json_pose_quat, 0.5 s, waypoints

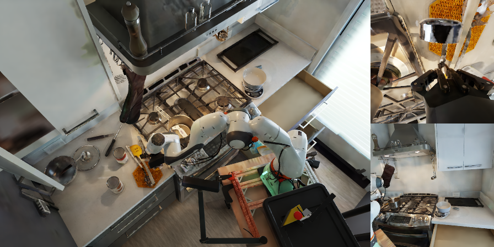R 311 730 45, 18 25 -95, -26 95 20, 15. Camera -319 645 1517, 48 -12 -87, -25 -97 0
{"arm": {"position": [0.311, 0.730, 0.045], "rotation": [0.105, -0.119, 0.981, 0.113], "gripper": 0.015}}

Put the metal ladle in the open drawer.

{"arm": {"position": [0.312, 0.678, 0.202], "rotation": [0.092, -0.117, 0.984, 0.100], "gripper": 0.000}}
